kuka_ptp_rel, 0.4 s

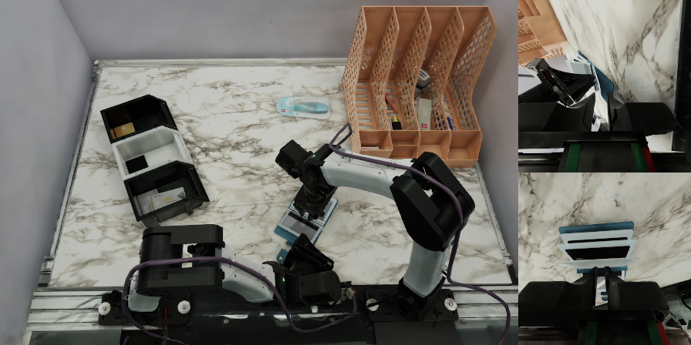R joints 44 105 65 -48 13 78, 231 -87 17, 16 -13 -98, -57 -82 1, 16. L joints -89 111 49 9 -45 48, 146 -67 28, 71 -42 -56, -47 31 -83, 24. Camera -170 43 955, 49 0 -87, -1 -100 0

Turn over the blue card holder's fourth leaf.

R: PTP_REL {A1 0.40, A2 -1.32, A3 2.04, A4 -2.95, A5 0.56, A6 -0.50}
R: GRIP(15.5)
L: PTP_REL {A1 1.05, A2 0.34, A3 2.04, A4 -0.86, A5 0.62, A6 1.06}
L: GRIP(24.2)
